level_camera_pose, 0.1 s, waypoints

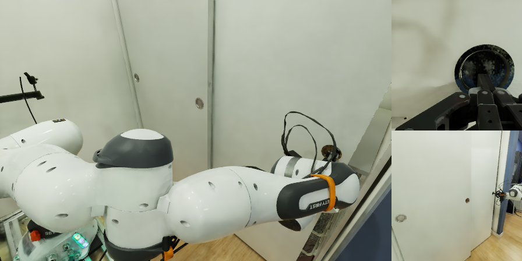R 465 469 531, 73 -1 68, -1 -100 -1, 0. Camera 511, -1 56 83, 100 2 0
R616617383573499568499400499000

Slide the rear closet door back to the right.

R624616379571500570500400500000
